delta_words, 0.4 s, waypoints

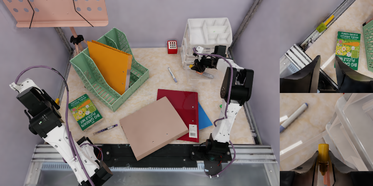R 300 871 686, -68 52 51, 52 -13 84, 21. L -424 650 313, -57 58 59, 72 0 70, 30. Camera 937, -4 87 50, 100 4 0

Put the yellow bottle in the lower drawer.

R left 10 down 26 near 6 tipnear 3 ccw 2 tipleft 3 close 16 L right 0 tipaway 0 close 1
